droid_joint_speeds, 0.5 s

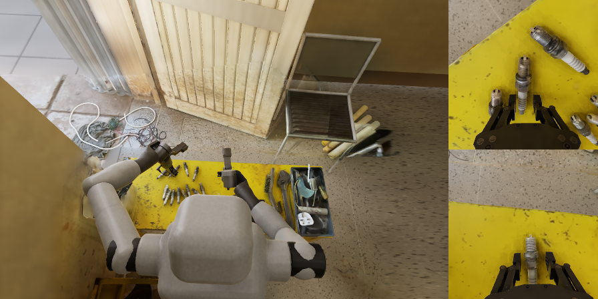R joints 18 6 -47 -74 58 43 -48, 448 -29 22, 46 5 -89, 13 -99 1, 34. L joints -62 37 100 -64 -75 55 -5, 433 254 20, 0 -2 -100, -59 -81 1, 24. Camera -38 -11 1284, 44 -1 -90, 3 -100 2

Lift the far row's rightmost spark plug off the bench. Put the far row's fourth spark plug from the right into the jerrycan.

[0.05, 0.04, -0.08, 0.01, 0.11, -0.05, -0.03, 1.00, -0.04, -0.02, 0.08, 0.01, -0.06, -0.03, 0.03, 1.00]
